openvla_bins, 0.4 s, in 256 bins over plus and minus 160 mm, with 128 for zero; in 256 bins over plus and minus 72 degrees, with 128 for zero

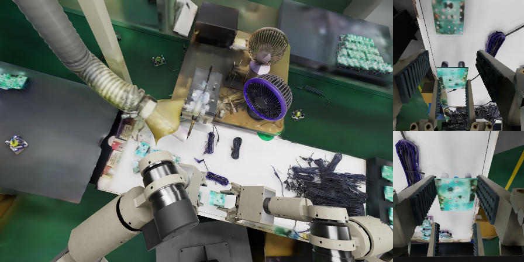R 82 215 602, -46 24 85, -23 90 -38, 41. L 16 192 591, 26 44 86, 23 -89 38, 50. Camera 703, 10 -36 -93

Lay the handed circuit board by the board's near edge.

154 149 152 128 128 128 0 49 100 131 130 122 112 173
